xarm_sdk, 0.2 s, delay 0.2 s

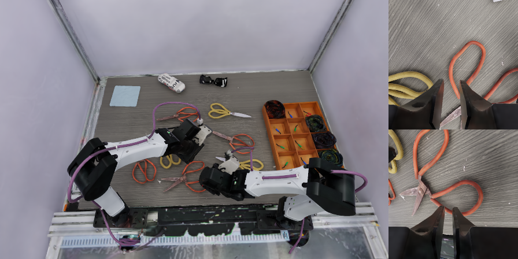R 134 -8 51, 54 33 -78, -35 -75 -56, 9. L 234 45 67, 30 -35 -89, -72 -69 2, 23. Camera -169 -4 955, 51 3 -86, 2 -100 -3
right.set_servo_cartesian([133.6, -8.0, 51.3, -144.2, -16.9, -36.8])
right.set_gripper_position(85)
left.set_servo_cartesian([233.8, 45.2, 67.3, 178.4, -27.5, -45.4])
left.set_gripper_position(213)

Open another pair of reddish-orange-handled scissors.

right.set_servo_cartesian([165.8, 82.1, 60.9, -159.0, -23.7, -13.6])
right.set_gripper_position(190)
left.set_servo_cartesian([194.2, 160.3, 61.5, 158.5, -13.5, -12.2])
left.set_gripper_position(24)
